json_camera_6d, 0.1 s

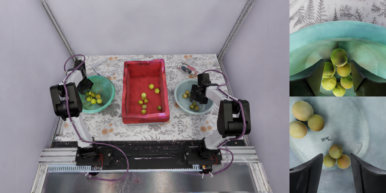R 333 28 1024, 12 12 99, 97 21 -14, 54. L -395 -39 1067, -34 26 90, 60 -68 42, 49. Camera 956, -1 -50 -86
{"right": {"position": [0.333, 0.028, 1.024], "rotation": [0.225, -0.970, 0.092, 0.967, 0.211, -0.143], "gripper": 0.054}, "left": {"position": [-0.395, -0.039, 1.067], "rotation": [-0.726, -0.684, -0.076, 0.599, -0.682, 0.420], "gripper": 0.049}}

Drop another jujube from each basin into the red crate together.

{"right": {"position": [0.331, 0.031, 1.034], "rotation": [0.206, -0.974, 0.090, 0.973, 0.194, -0.121], "gripper": 0.054}, "left": {"position": [-0.392, -0.034, 1.078], "rotation": [-0.708, -0.705, -0.048, 0.634, -0.664, 0.398], "gripper": 0.050}}
